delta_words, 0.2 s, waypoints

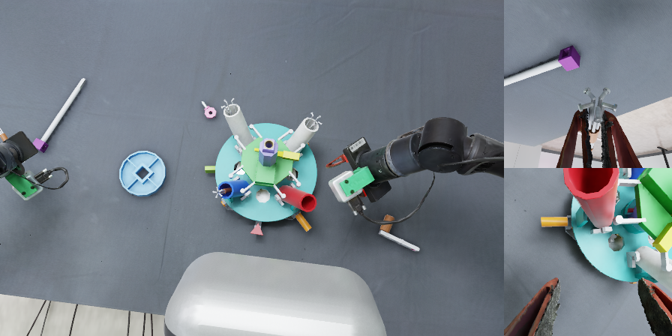R 171 847 212, -51 86 -1, -49 -28 83, 53. L -489 893 276, -28 89 36, -80 -1 -59, 8. Camera 1027, 0 96 26, 100 0 0

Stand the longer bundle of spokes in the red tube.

R right 8 down 4 away 10 tipnear 1 cw 1 tipright 2 open 1 L up 12 near 1 tipaway 0 close 8
